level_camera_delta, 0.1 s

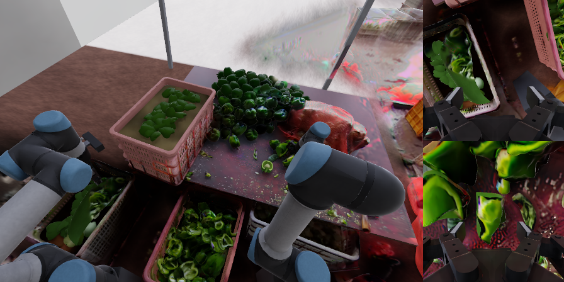R 465 890 646, -3 98 19, 58 17 -80, 70. L -446 690 406, -2 100 -1, 77 1 -63, 85. Camera 984, 2 76 65, 100 -2 0

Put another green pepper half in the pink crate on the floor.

R502502501500500500499
